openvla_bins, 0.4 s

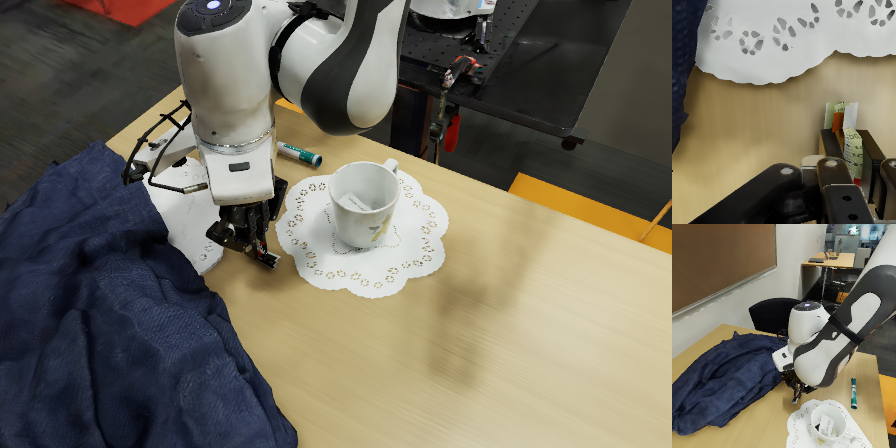R -111 30 761, 0 66 75, 57 -62 55, 14. Camera 615, -1 -65 -76

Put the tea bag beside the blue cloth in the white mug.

128 114 110 128 128 128 1
